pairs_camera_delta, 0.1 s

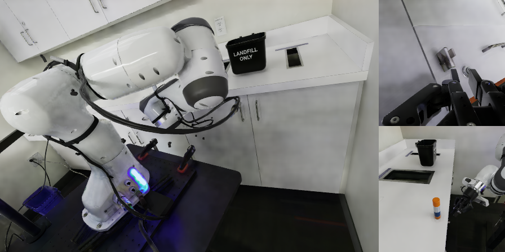R -107 -69 1068, -24 7 97, -97 4 -24, 20. Camera 374, -30 -80 -51

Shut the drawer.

position x=-19 y=+10 z=-60 rotation rx=-0.4 ry=-0.3 rz=-0.6 grip=+41
